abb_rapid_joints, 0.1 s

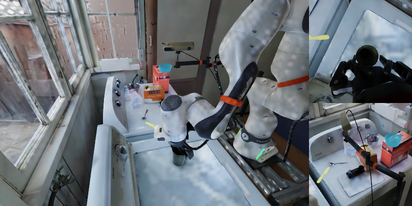R joints 5 6 -7 -145 -9 139 -22, 394 -32 92, -23 -12 -97, -46 89 0, 88. Camera 619 348 665, -21 -81 -55, -97 25 0
MoveAbsJ [5.2,5.7,-6.8,-145.2,-9.3,138.7,-21.7], vmax, fine, tool0;
g_MoveTo 88.1;

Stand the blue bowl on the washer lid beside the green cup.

MoveAbsJ [5.0,0.8,-7.0,-143.9,-9.4,132.8,-22.1], vmax, fine, tool0;
g_MoveTo 88.2;
